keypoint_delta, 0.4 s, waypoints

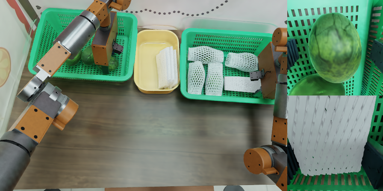R 422 790 325, 0 100 -4, 7 4 100, 55. L -112 775 412, -3 98 -20, -15 -20 -97, 82. Camera 823, 2 94 34, 100 -2 0

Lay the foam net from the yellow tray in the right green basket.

R499504499501502507501500498 L500505498500499496500501505
